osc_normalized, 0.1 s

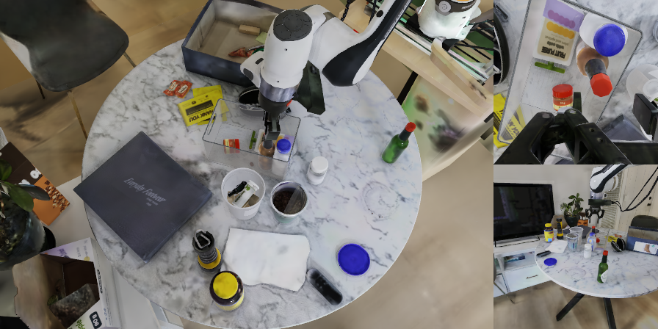R 748 -46 217, 6 -5 -100, 64 77 0, 56. Camera 1135 309 1049, -30 -34 -89, -74 67 0

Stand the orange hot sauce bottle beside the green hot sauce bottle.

[0.004, -0.001, -0.027, -0.001, 0.001, 0.042, -0.25]
